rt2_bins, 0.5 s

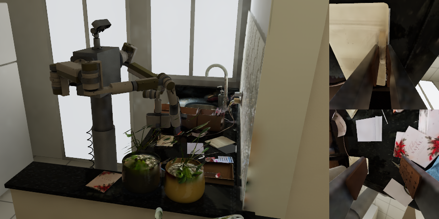R 583 -166 210, 3 40 -91, 28 -88 -38, 49. L 392 28 33, -2 8 -100, -96 -28 0, 9. Camera 1034 -1614 872, -32 88 -34, 94 34 0

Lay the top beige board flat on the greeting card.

0 128 128 128 128 128 128 103 128 128 124 128 128 128 255
